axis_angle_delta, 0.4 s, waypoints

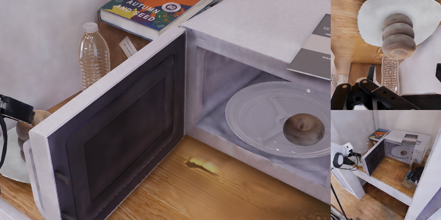R 538 298 142, 68 14 -72, -22 98 -2, 88. Camera 117 -334 641, 66 48 -57, 59 -81 0

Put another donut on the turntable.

position: 0.0 0.1 -0.8; rotation: 0.64 -0.42 -0.64 1.9
